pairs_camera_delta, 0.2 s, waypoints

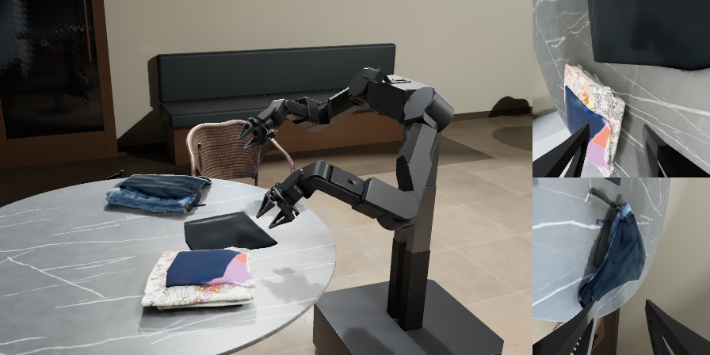R -90 -136 2228, -74 64 -21, -46 -71 -53, 47. L -2 130 1738, -70 70 13, 68 60 42, 53. Base. Camera 837, 0 -94 -34

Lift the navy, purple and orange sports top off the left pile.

R: position x=+0 y=+0 z=+0 grip=-1 | L: position x=-1 y=+12 z=-48 rotation rx=-0.7 ry=+3.3 rz=+5.0 grip=+10 | base forward=+0 left=+0 turn_left=+0.0
